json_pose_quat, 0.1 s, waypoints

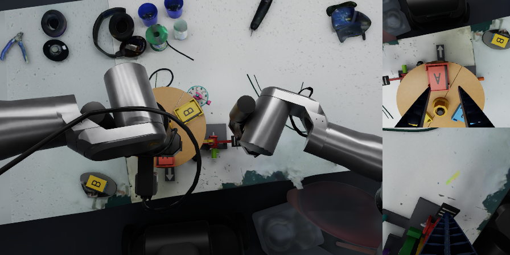R 319 -206 82, 0 2 -100, -90 -43 -1, 0. L 305 20 207, -16 2 -99, 12 99 0, 47. Camera 241 -57 859, 17 -2 -99, -11 -99 0
{"right": {"position": [0.319, -0.206, 0.082], "rotation": [0.006, -0.846, 0.533, 0.005], "gripper": 0.000}, "left": {"position": [0.305, 0.020, 0.207], "rotation": [0.079, -0.061, -0.995, -0.004], "gripper": 0.047}}

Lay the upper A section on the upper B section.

{"right": {"position": [0.320, -0.206, 0.082], "rotation": [0.005, -0.846, 0.534, 0.006], "gripper": 0.001}, "left": {"position": [0.307, 0.013, 0.207], "rotation": [0.078, -0.060, -0.995, -0.004], "gripper": 0.046}}
